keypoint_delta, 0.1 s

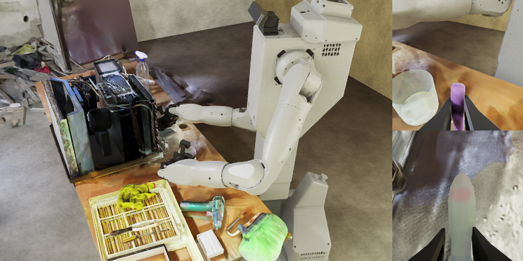R -202 1323 1960, -38 80 46, 78 1 63, 28. L -15 1195 1532, 53 25 81, 84 0 -55, 13. Camera 1340, 0 56 83, 100 0 0

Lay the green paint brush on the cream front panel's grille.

R499502499524501517481500482 L501503501514499491491500507
